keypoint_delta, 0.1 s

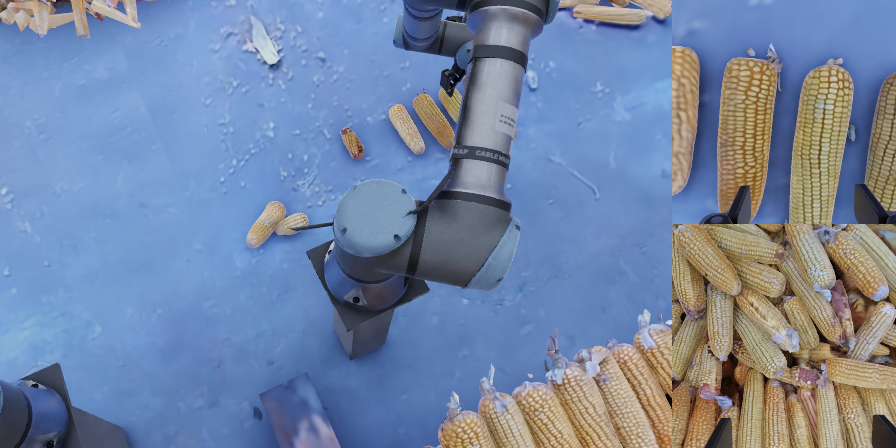R -385 567 -236, 20 89 -42, -90 -1 -45, 87. L 331 1272 1037, 0 100 0, 84 0 54, 68. Camera 1410, 0 90 44, 100 0 0

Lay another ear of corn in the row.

R500500500504500502496500498 L466511497494501501507501498
